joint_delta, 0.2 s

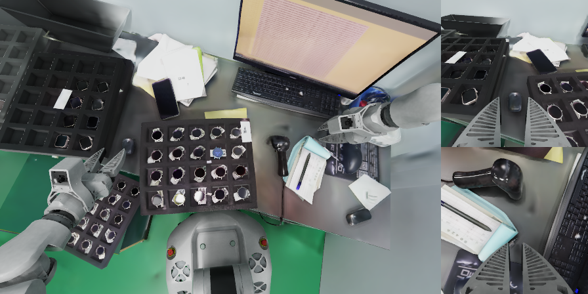R joints 70 -57 -151 -89 30 -11 44, 567 -389 87, 20 6 -98, 98 4 20, 24. L joints 62 16 -17 -138 -10 77 -18, 540 324 104, 76 -8 -64, -11 -99 0, 52. Base. Head -16 52. Camera 354 28 705, 29 -7 -95, -8 -100 5

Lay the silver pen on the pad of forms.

R493510507527605394491499 L500500500500500500500502 B500500500 E500500
